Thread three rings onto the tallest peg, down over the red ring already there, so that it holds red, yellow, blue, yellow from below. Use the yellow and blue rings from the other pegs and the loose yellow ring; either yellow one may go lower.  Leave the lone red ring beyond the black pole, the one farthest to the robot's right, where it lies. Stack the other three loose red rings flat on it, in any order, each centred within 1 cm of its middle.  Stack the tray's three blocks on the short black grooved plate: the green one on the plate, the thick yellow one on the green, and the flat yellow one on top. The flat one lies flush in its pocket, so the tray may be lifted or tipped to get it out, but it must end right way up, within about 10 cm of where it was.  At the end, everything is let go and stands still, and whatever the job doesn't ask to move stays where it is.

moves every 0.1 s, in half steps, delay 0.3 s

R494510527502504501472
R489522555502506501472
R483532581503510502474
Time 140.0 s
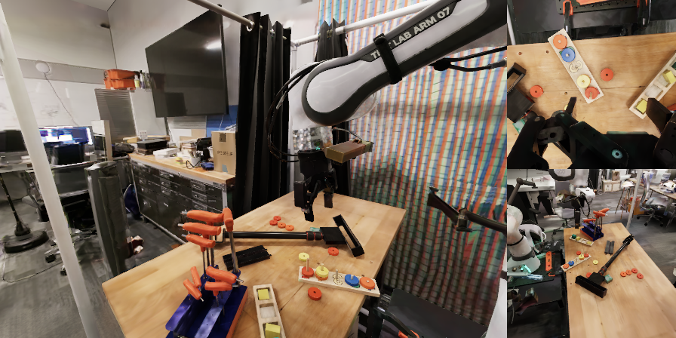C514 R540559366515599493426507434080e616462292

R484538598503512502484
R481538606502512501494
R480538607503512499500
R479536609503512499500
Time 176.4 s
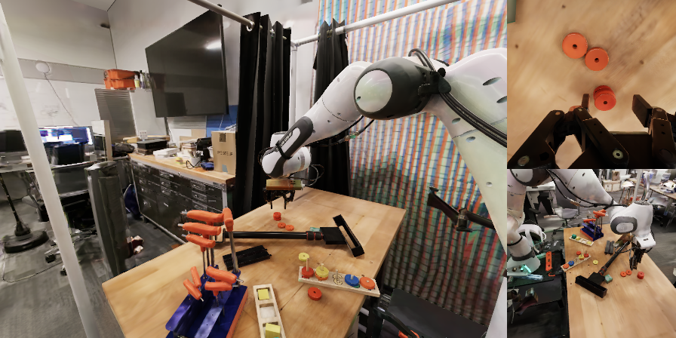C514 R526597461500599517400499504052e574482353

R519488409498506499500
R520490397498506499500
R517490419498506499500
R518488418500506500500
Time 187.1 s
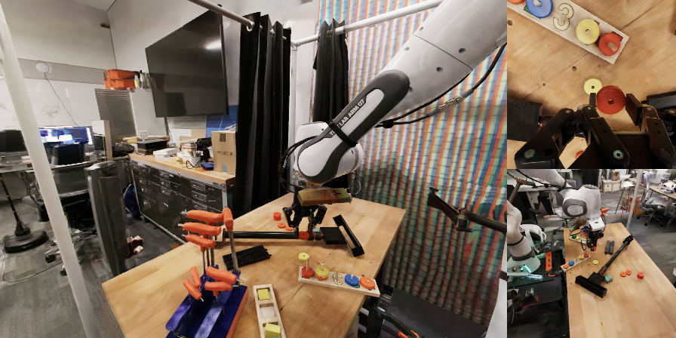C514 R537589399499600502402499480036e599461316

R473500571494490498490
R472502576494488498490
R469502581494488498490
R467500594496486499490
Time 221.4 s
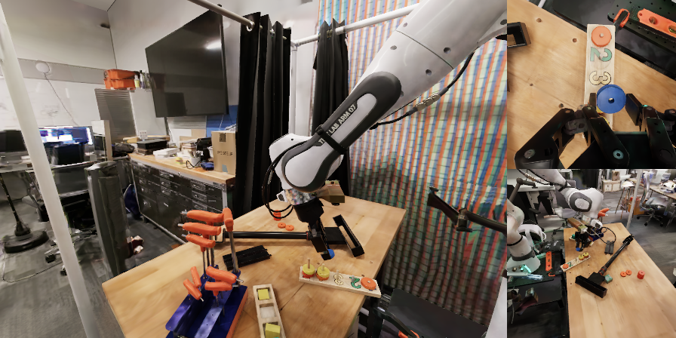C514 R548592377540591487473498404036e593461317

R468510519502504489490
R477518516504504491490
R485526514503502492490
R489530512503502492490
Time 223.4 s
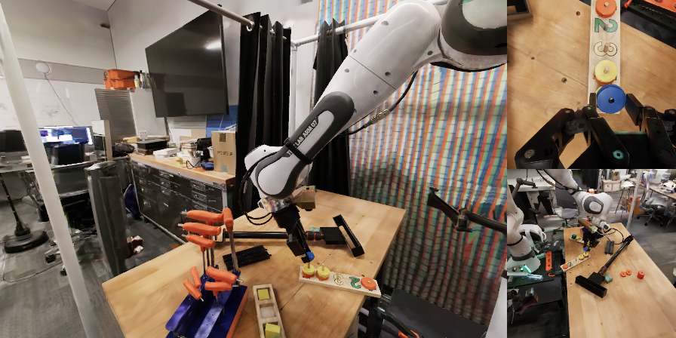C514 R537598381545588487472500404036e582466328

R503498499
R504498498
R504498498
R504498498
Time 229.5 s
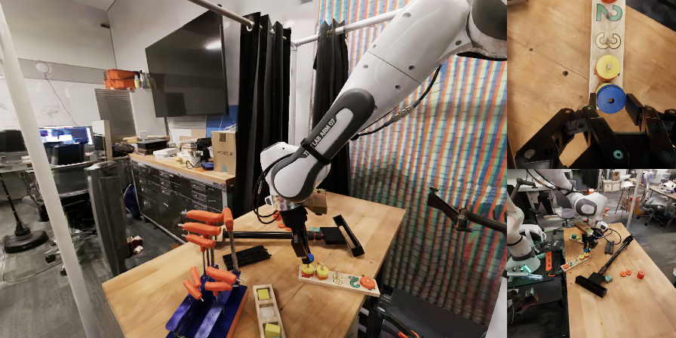C514 R537600382526596493472501404036e589463322

R513492485511498541490
R512494486507498525490
R509498487504498512490
R502500487
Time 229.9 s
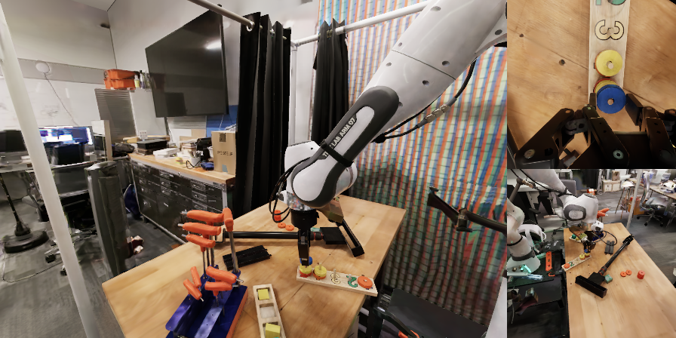C514 R536602382505600498471500404036e594461316

R498504489
R494510491
R494514491
R493510493
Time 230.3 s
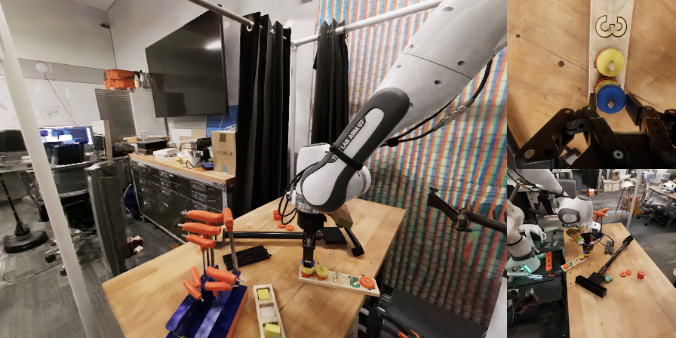C514 R538603381501600500471501404036e596461315

R493506493
R493502493
R493500493
R500500500500500500490
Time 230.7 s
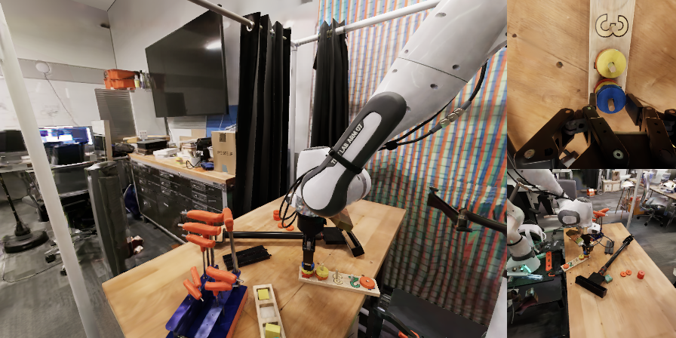C514 R538605381501600500472501404036e595461316

R500500500
hold
hold
hold
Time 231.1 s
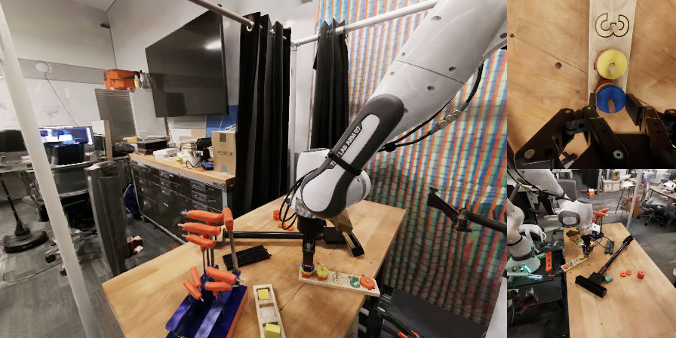C514 R538606381501600500472500404036e594461317

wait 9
R500498500500500500515
R500498500500500500515
R500498500500500500515
R500498500500500500509
hold
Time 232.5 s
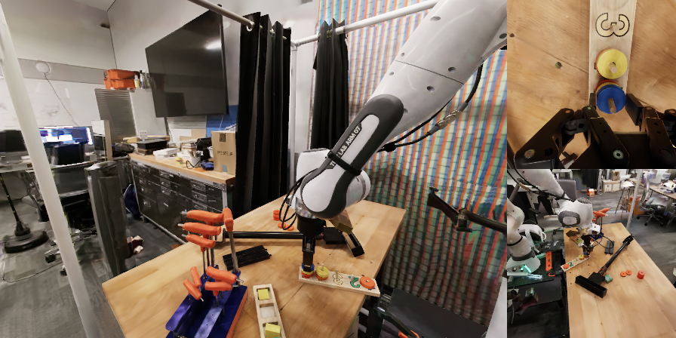C514 R538606381501600500472500404041e594461317

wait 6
R504472498
R504446498
R520448492
R532462488
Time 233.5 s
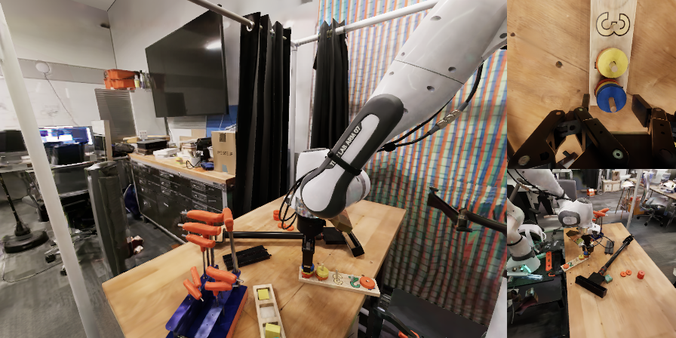C514 R537605382501600501472501404051e595461316

R542482485
R544496482
R541502482
R536504483
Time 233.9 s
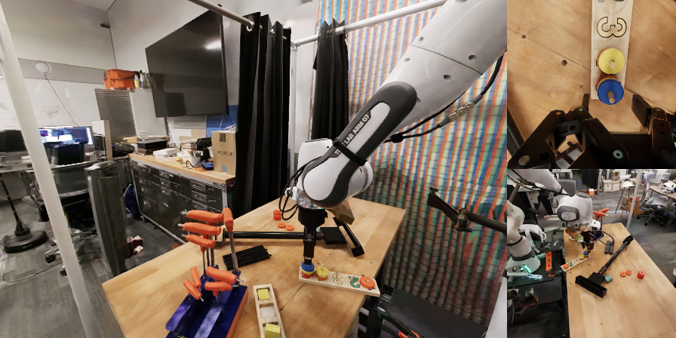C514 R539599382501600501471501404051e599460311

R532502485
R531502487
R530502489
R526502491
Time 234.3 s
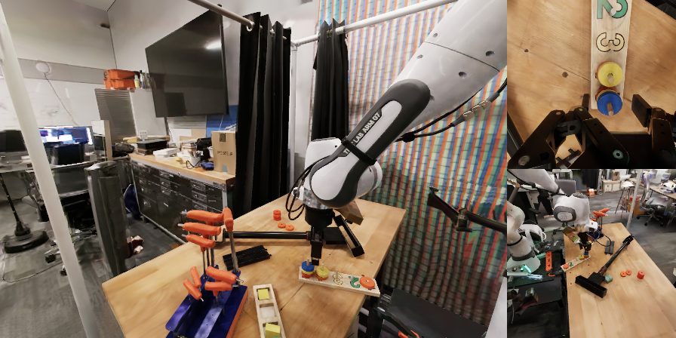C514 R544599380501600501470501405051e601460308

R520500492
R515500493
R512500493
R510502492
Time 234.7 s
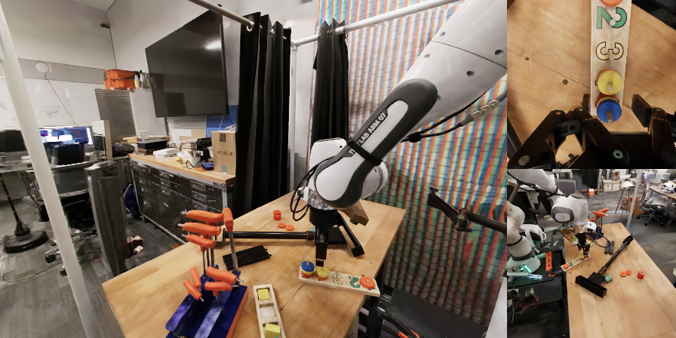C514 R546599379501600501470501405051e602460307

R509502494
R508502496
R505500496
hold
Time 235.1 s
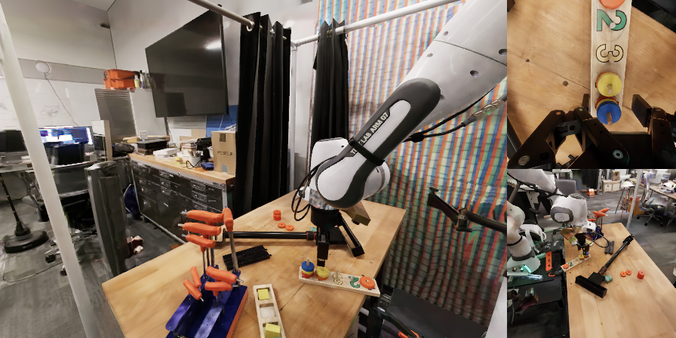C514 R547599379501600501471501404051e603460307

R498500496
R495500497
R495500497
hold
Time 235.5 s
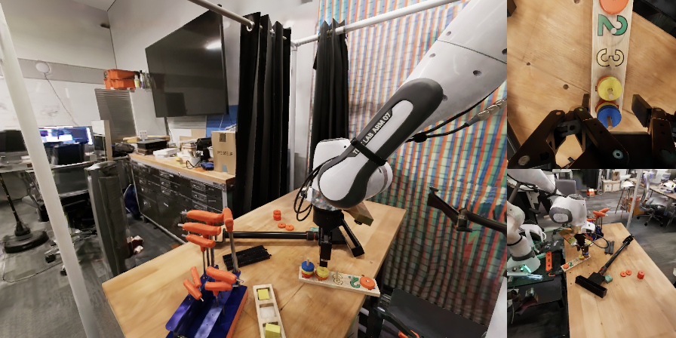C514 R548599379501600501472501404051e603460306

hold
hold
hold
R500508500
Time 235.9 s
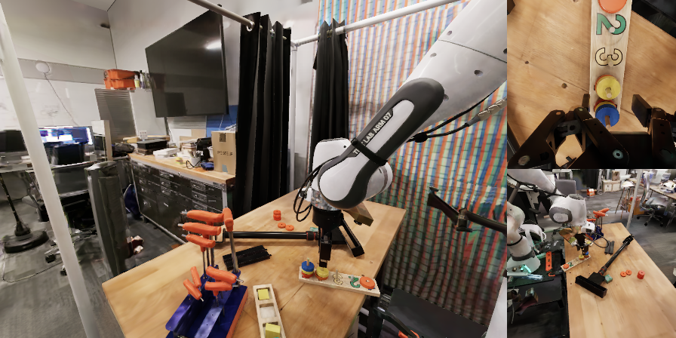C514 R548599378501600500472501404051e603460306

R500516500499502502500
R499524502
R496530502
R493532503
R492536504
R491534506
R491534506
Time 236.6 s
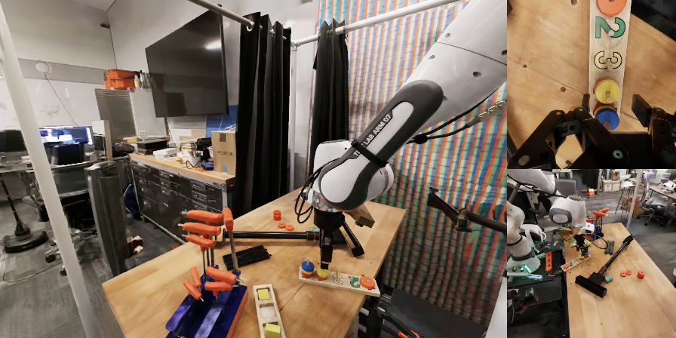C514 R549601378501600500472500404051e603460307

R491534506
R491532506
R493532507
R493526507
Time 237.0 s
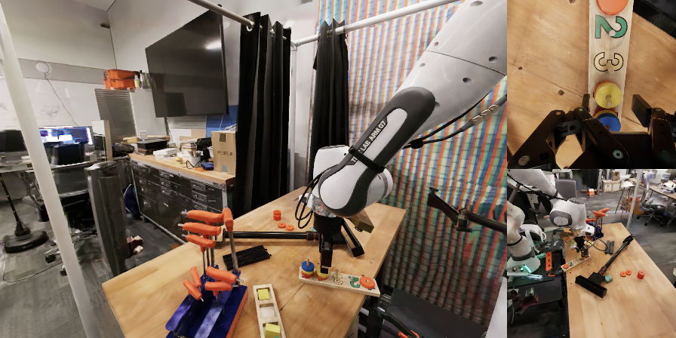C514 R548604378501600500472500404051e601460310

R494520505
R494514505
R491512506
R491510506
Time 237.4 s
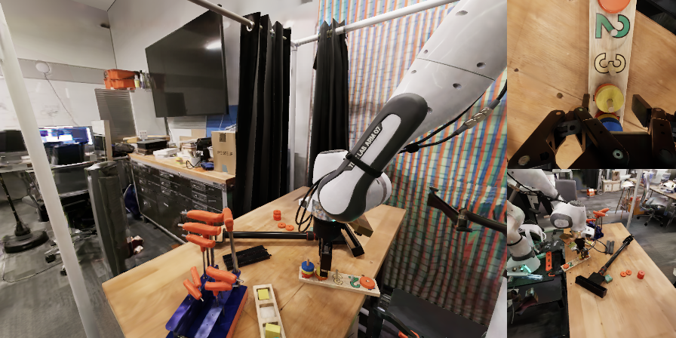C514 R548607378501600499472500404051e599460312

R491510506
R494510505
R498508503
R498504503
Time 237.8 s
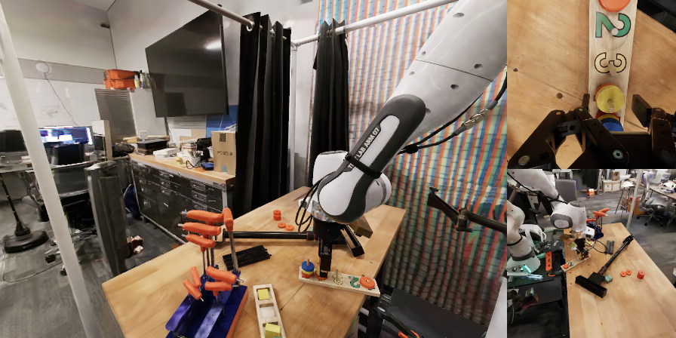C514 R548607378501600500471500404051e599460313

hold
hold
R499498502
R499498502
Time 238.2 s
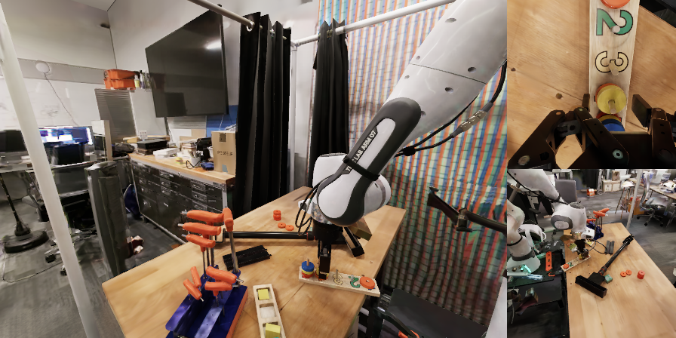C514 R548609378500600500471500404051e598461314

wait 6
R500498500500500500460
R500498500500500500460
R500498500500500500460
R500500500500500500462
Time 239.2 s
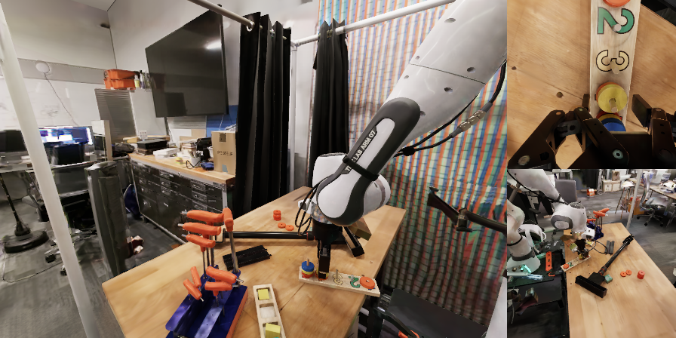C514 R547609379500600500471500404048e598461314

R501500498500500500465
R501500498500500500465
R501500498500500500465
hold
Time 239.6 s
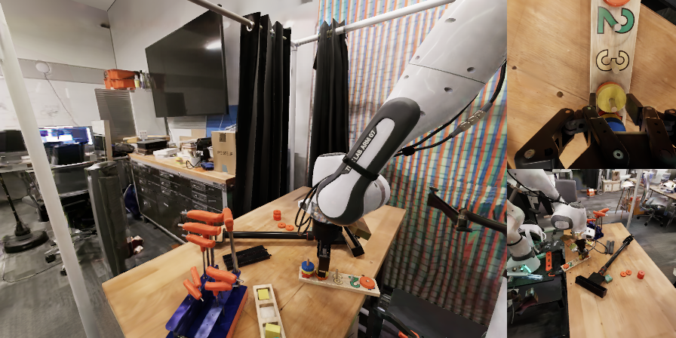C514 R547608379500600500471500404036e598460314

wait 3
R501476498
R501450496
R502432494
R502422494
R502428497498500499490
R502438497498500496490
R491452503494500481490
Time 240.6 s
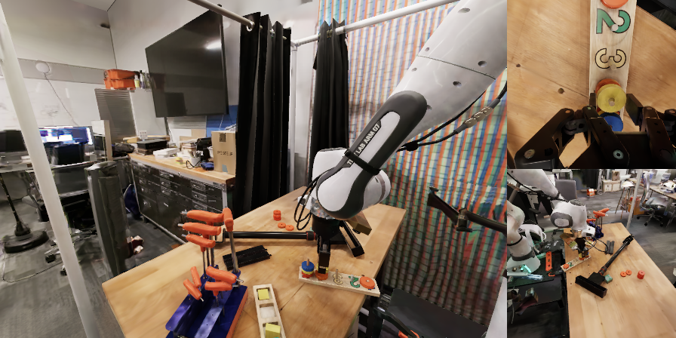C514 R547603379500600500471500404036e601460310

R479464510491500467490
R461476517490500454490
R453490526491502450490
R459504528492504458490
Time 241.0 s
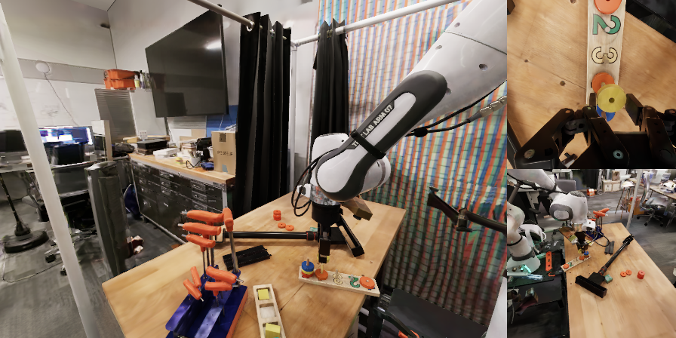C514 R546594377507600496473498404036e602460307

R464518531491506460490
R471522528492506463490
R475520526493504464490
R477516523497504469490
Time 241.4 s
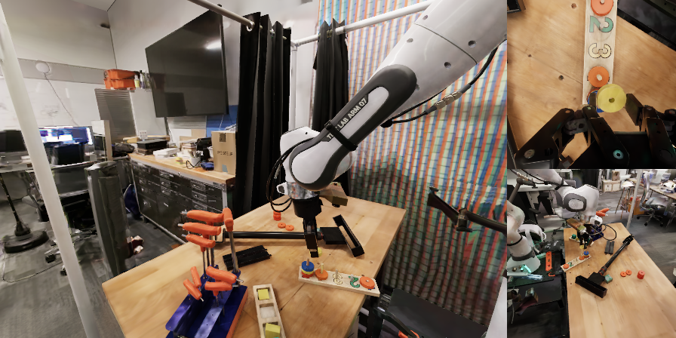C514 R540592378526596491474498404036e595461314

R484518520498504474490
R490518518500504478490
R496520517502504482490
R497520515502504482490
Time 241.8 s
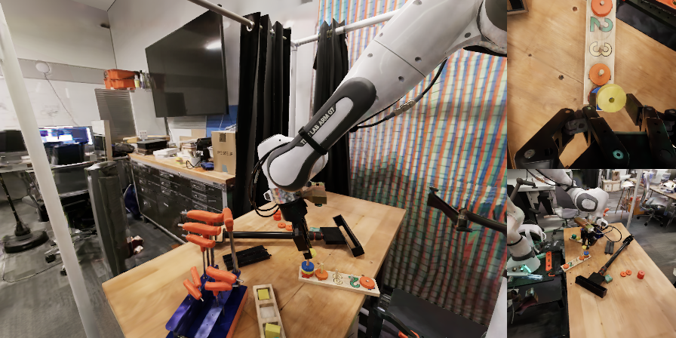C514 R537595380537592486473497404036e587464323

R498518513503502485490
R499512512505502486490
R499506512505502489490
R502502511507502490490
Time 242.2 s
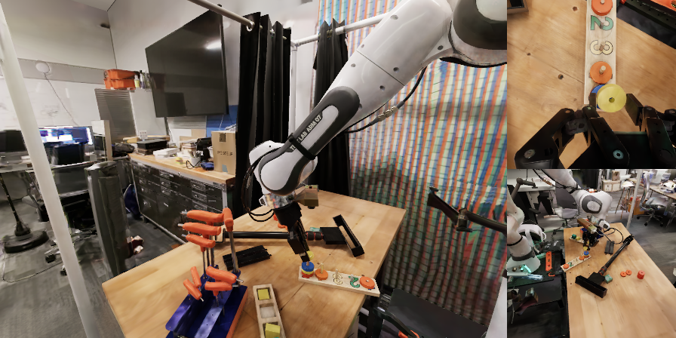C514 R537598380541590485473496404036e584465327

R502498511507502493490
R503498509507504493490
R502500508505502493490
R501502506
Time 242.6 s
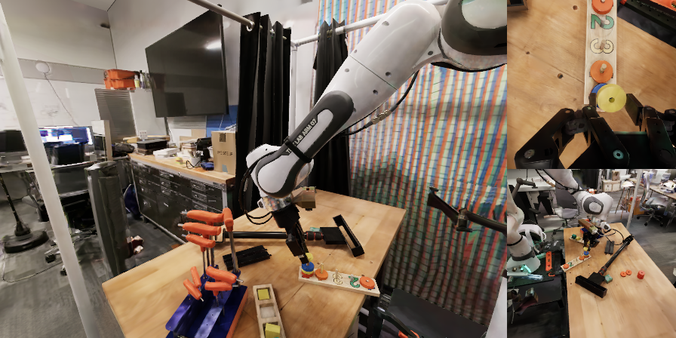C514 R537598381543589485473497404036e582466329

hold
hold
hold
hold
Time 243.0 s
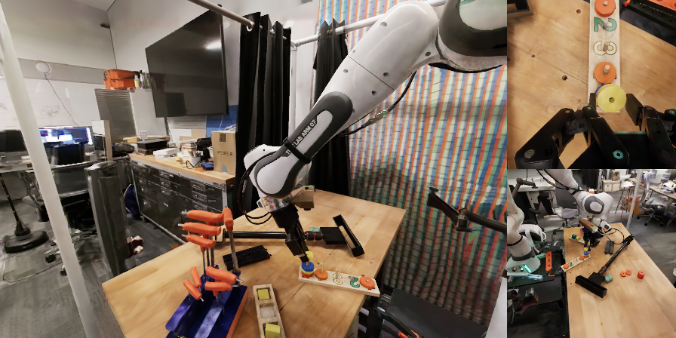C514 R537598382545588487472500404036e582467329

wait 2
R500500500
R497504501
R497504501
R500504500
R499504502
R499504502
R499504502
R499504502
R500504500
R503502499
R506502499
R506500499
R507500497
R508500498
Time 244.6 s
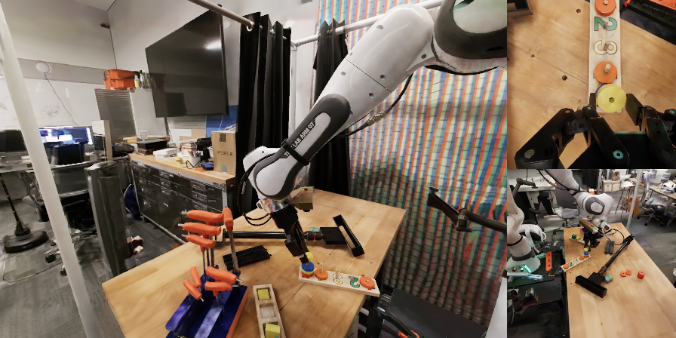C514 R537599382546588486472499404036e581467330

R508500498
R508500498
R508500498
R507500497
R507500497
R507502497
R506502499
R504502501
R502504501
R500506500
R500504500
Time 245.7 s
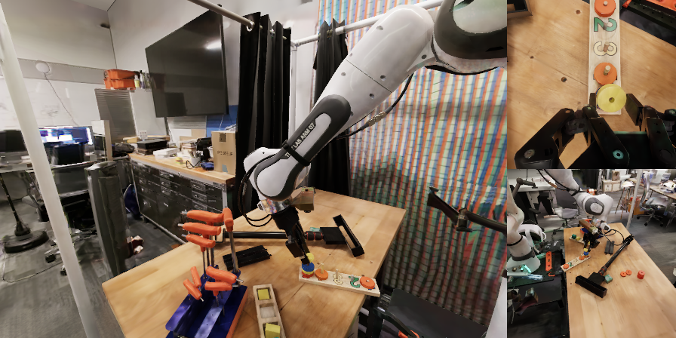C514 R538599381546588486472499404036e581467330

R500504500
R500504500
R500504500
R500504500
R500504500
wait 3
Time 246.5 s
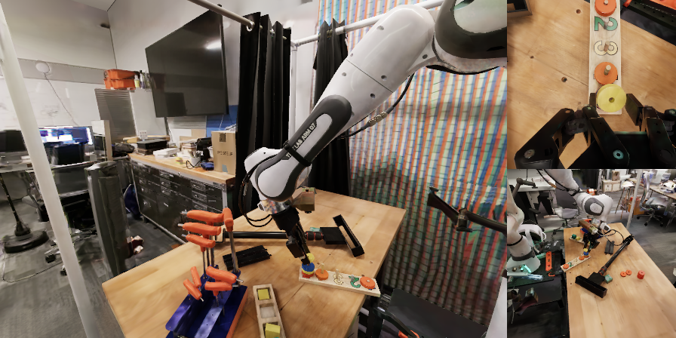C514 R538600381545588486472500404036e581467330

hold
R497504501504500512490
R497502501507500522490
R496500499509500533490
R492498497509500540490
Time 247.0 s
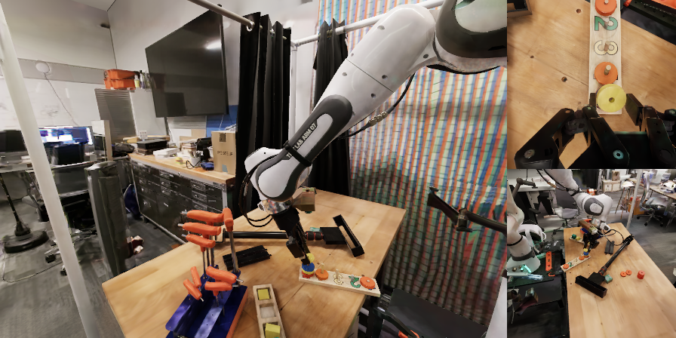C514 R538600382545589487472500404036e583466328

R493498495509500543490
R493496493509500543490
R497496491509500543490
R497494491509500543490
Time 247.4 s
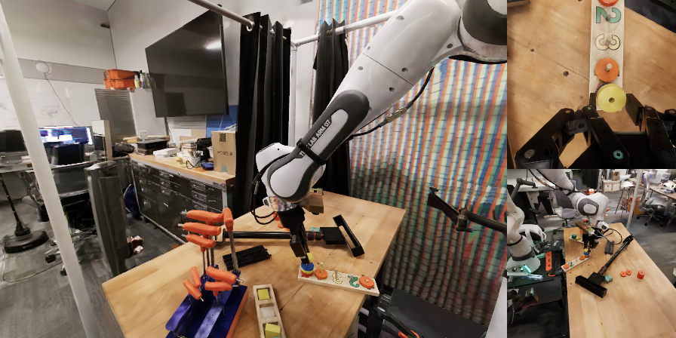C514 R537600382527596493472501404036e588463322

R500492490509500540490
R502490489508500537490
R502492489505500525490
R501496491500498510490
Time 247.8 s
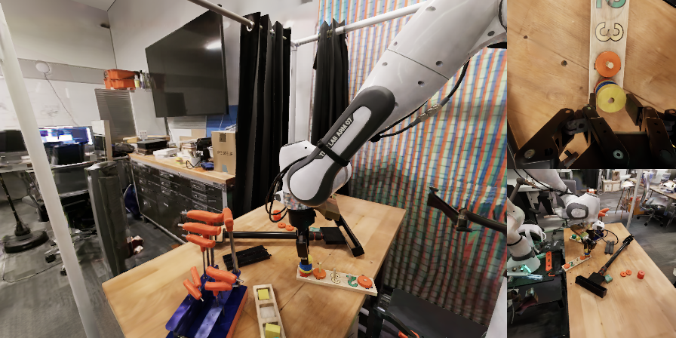C514 R536601382507600499471501404036e594461316

R497500491
R490502493
R489500495
R486502495
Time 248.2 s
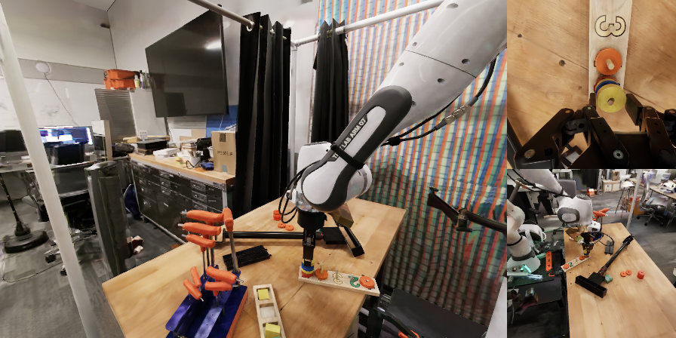C514 R538602381501600501471501404036e597461313

R486502495
R485502497
R500500500500500500490
hold
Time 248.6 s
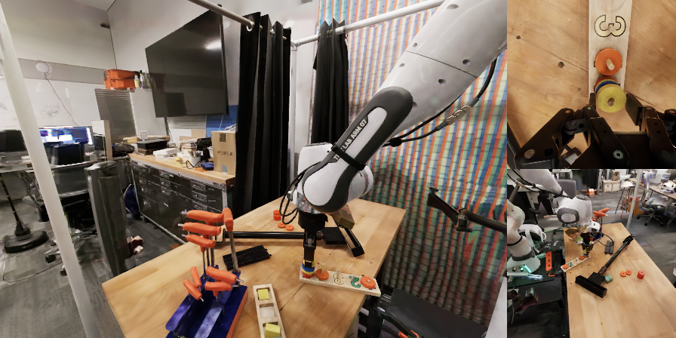C514 R538602381500600501471501404036e597461313

hold
hold
R498496503
R496494502
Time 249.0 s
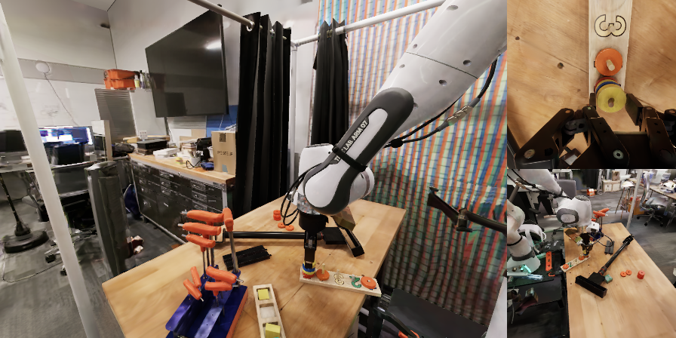C514 R539603381500600501471501404036e597461313

R496494502
R496494502
R496494502
R498496503
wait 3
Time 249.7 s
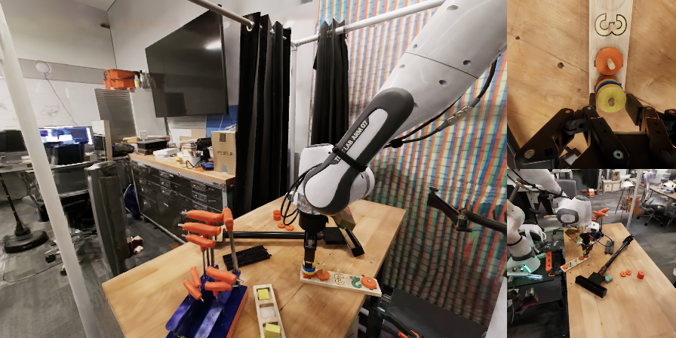C514 R538602381500600502471502404036e597461313

hold
hold
hold
hold
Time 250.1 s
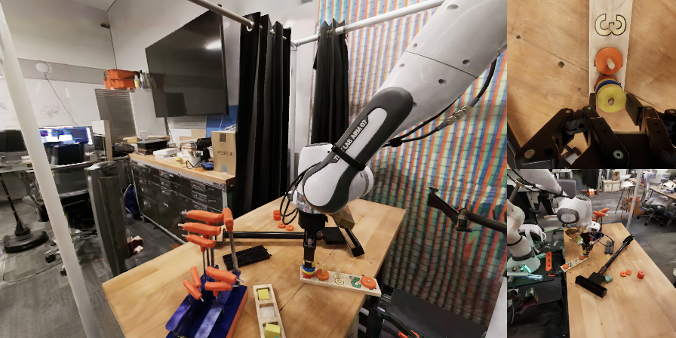C514 R538602381500600501471501404036e597461313

R501500498500500500514
R501500498500500500513
R501500498500500500513
R500500500500500500507
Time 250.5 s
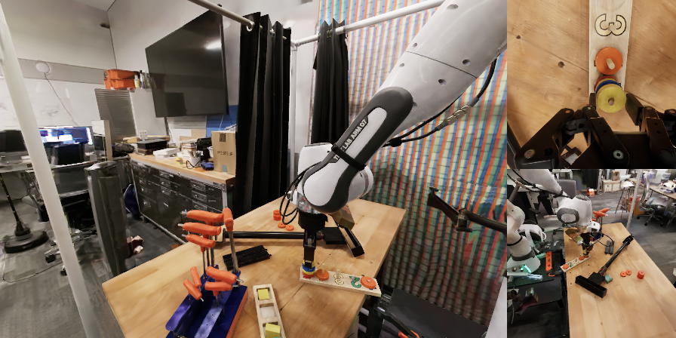C514 R538602381500600501471501404036e597461313

hold
hold
hold
hold
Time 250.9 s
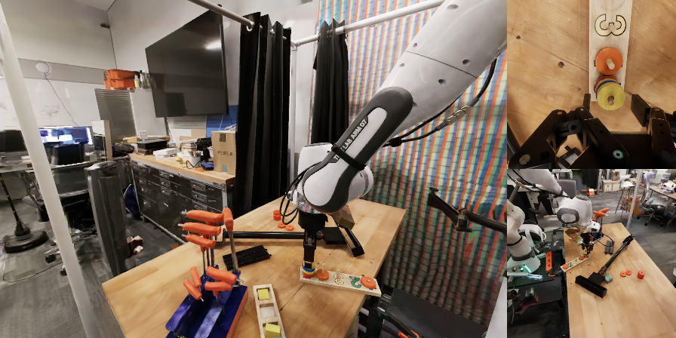C514 R538602381500600501471501404048e597460313

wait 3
R496478492500508500500
R493456485500516500500
R477450463500530500500
R463450438502542501500
R450464417501548503500
R447478403501550503500
R462490418501540503500
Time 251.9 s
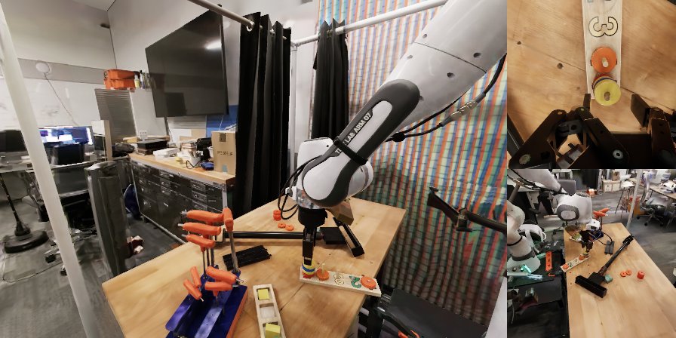C514 R535596378502600501458502409048e599460308

R466496419499540502500
R464498417498542503500
R468498427498538503500
R463500419498538503500
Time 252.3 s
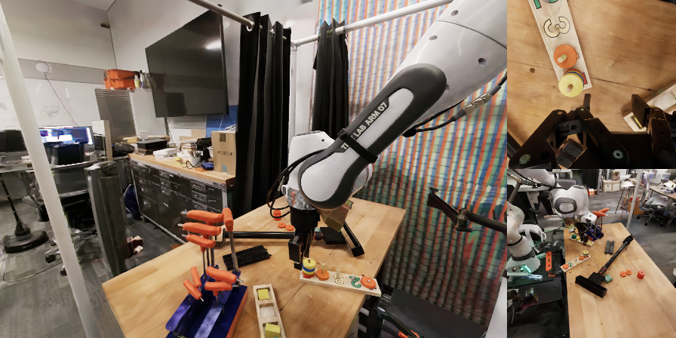C514 R529594368502600501443502418048e601460303

R460500414499542502500
R465500420499538502500
R463502416499540502500
R461502412499542502500
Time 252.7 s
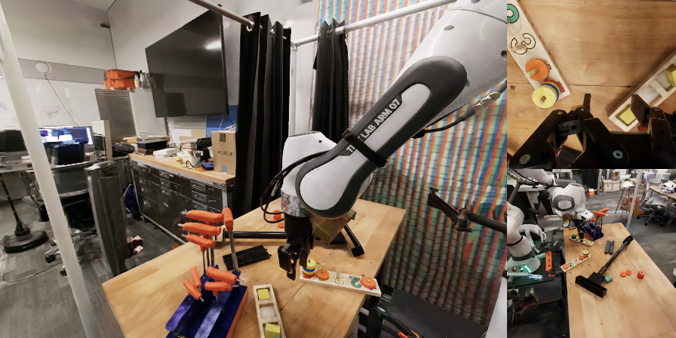C514 R523594357501600501427501432048e601460299

R467502424499538502500
R463506419499540502500
R460506417498544503500
R465506430498536503500
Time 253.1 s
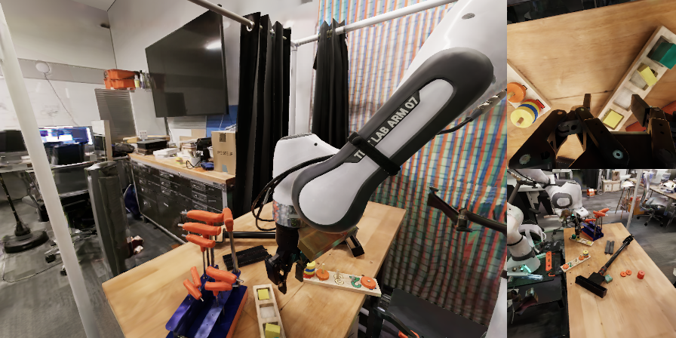C514 R518594347502600501417502444048e601460297

R463510433498536503500
R463512441498536503500
R462516442498536503500
R465516452497528505500
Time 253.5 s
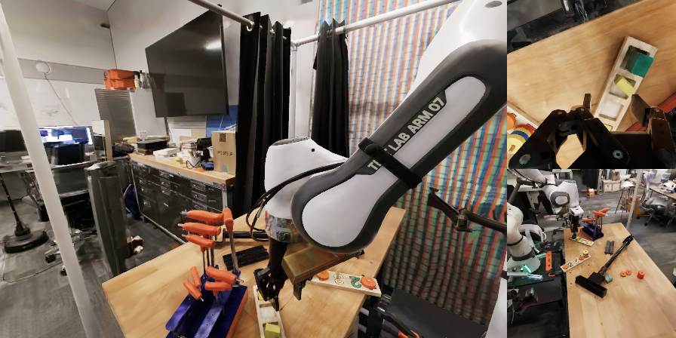C514 R514595337502600501408502462048e600461295

R468522461497524505500
R473526469497522505500
R475528473495520504500
R475528476495518504500
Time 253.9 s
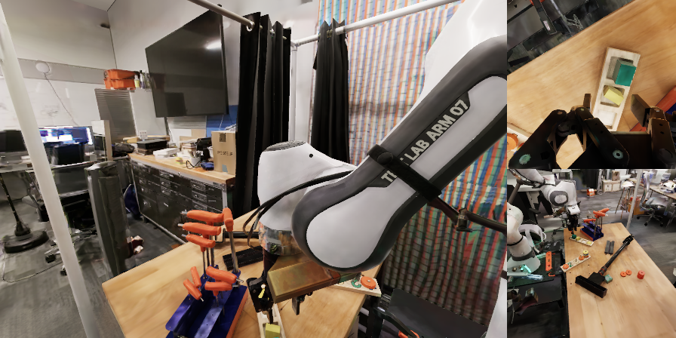C514 R511596332502600502404503473048e599461294

R478526480495518504500
R476526481498518503500
R476524481498516503500
R477522484498514503500
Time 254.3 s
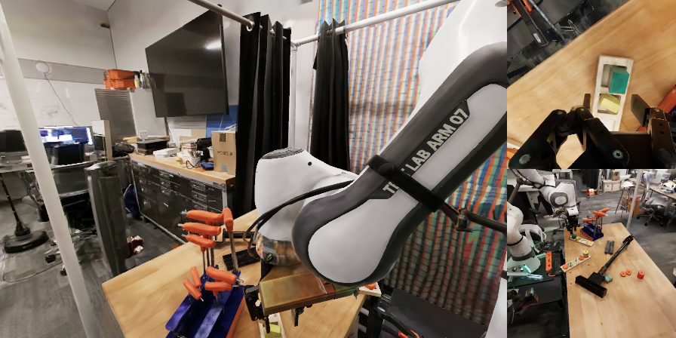C514 R510598329502600501402502481048e597461296

R480516486498510503500
R482512490498506503500
R483510493
R485508494
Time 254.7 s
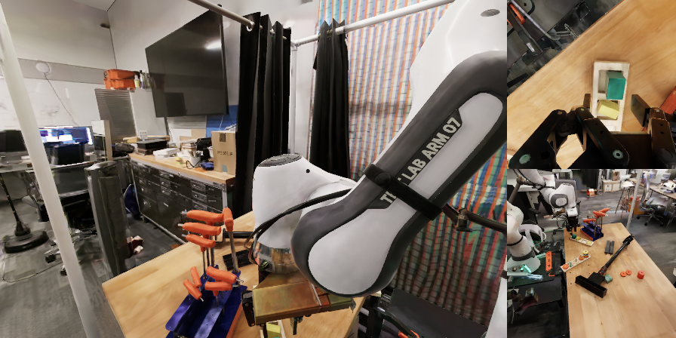C514 R509601328502600500401502487048e595461297

R485508494
R487508494
R492506494
R495502497
